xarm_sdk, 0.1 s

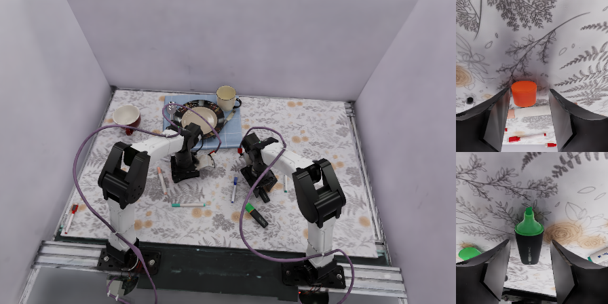R 281 -133 13, -1 0 -100, 53 -85 0, 46. L 320 195 13, -4 3 -100, -97 -25 3, 46. Camera -132 -20 943, 53 2 -85, 7 -100 1
right.set_servo_cartesian([280.9, -133.4, 12.7, -179.9, 0.3, 31.7])
right.set_gripper_position(432)
left.set_servo_cartesian([320.3, 195.2, 13.1, 178.3, 2.2, -75.5])
left.set_gripper_position(431)

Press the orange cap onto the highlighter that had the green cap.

right.set_servo_cartesian([276.0, -136.5, 9.5, -179.9, 1.3, 31.4])
right.set_gripper_position(439)
left.set_servo_cartesian([326.3, 193.4, 10.1, 179.1, 0.9, -75.8])
left.set_gripper_position(439)
